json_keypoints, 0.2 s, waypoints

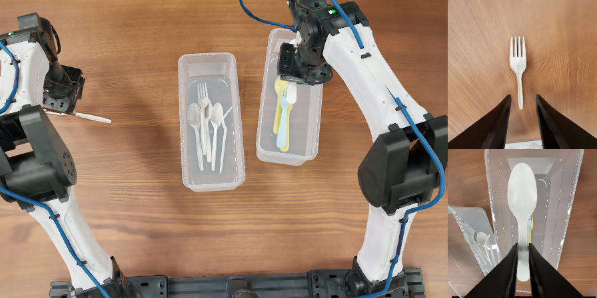R 433 -132 140, 14 5 -99, -17 -98 -8, 15. L 422 367 53, 0 2 -100, 97 -25 -1, 38. Camera 39 55 899, 30 -4 -95, -4 -100 3
{"right": {"points": [416.8, -137.9, 259.0, 436.3, -114.2, 141.7, 430.5, -149.0, 139.0]}, "left": {"points": [422.3, 365.2, 173.4, 450.1, 359.9, 53.1, 393.5, 374.4, 53.6]}}

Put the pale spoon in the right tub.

{"right": {"points": [417.0, -137.0, 270.3, 439.4, -121.6, 153.0, 436.0, -141.3, 151.5]}, "left": {"points": [416.9, 368.3, 165.1, 443.6, 360.1, 44.8, 386.4, 374.2, 45.6]}}
